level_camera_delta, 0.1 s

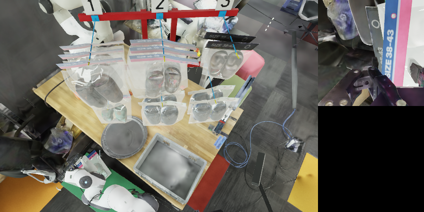R -576 1461 330, -51 77 38, 54 64 -56, 50. Camera 1439, 1 86 50, 100 -1 0

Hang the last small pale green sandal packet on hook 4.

R497504502500500500499
